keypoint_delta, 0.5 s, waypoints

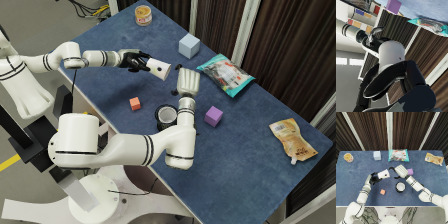R 13 942 732, -66 57 48, 16 -52 84, 80, tips -33 82 128, -46 150 136, -44 80 83, -55 83 62, -71 78 52. L -77 918 784, 95 -9 -30, 31 41 86, 47, tips 26 90 119, 50 130 139, 49 78 90, 57 81 65, 73 79 54. Camera 1080, -1 85 53, 100 1 0

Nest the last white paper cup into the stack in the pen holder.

R500517534467467499491465508t500500500i500499500 L495510477498472524506464536t500500500
